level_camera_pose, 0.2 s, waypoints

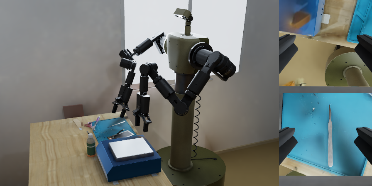R -146 787 1725, -33 90 -28, -63 1 78, 78. L 10 743 1449, -5 99 -9, -48 5 87, 78. Camera 859, 0 34 94, 100 0 0
R464697681467590472437501578078 L503686612495599491452505587078

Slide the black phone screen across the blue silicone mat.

L492684626484598485447505585078
